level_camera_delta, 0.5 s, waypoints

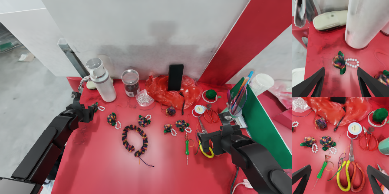R 251 514 135, -15 79 59, 97 0 25, 99. L -292 584 278, 11 67 73, 99 0 -14, 58. Base. Camera 662, -1 87 50, 100 1 0

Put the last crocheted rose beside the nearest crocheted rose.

R500500500500500500501 L502546528501499500501 B500500500
